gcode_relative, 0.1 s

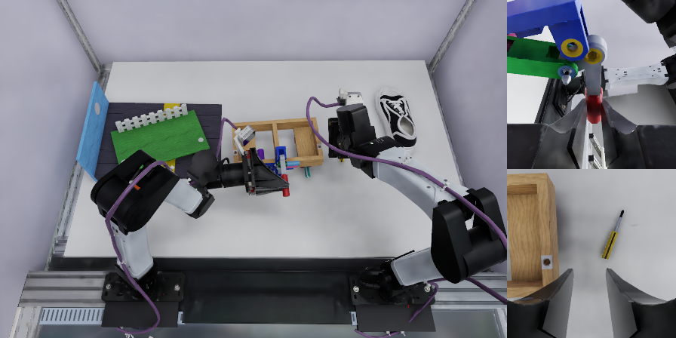R 355 -197 117, 73 3 -69, 5 -100 1, 37. L 218 -38 161, 12 -99 4, -19 1 98, 15. Camera -181 12 955, 48 2 -88, 1 -100 -2

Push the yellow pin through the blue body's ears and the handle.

T1 G91 G1 X1.7 Y-1.7 Z-5.1 A0.2 B0.4 C-1.9 S37.7
T2 G91 G1 X0.0 Y0.0 Z0.0 A0.0 B0.0 C0.0 S0.0
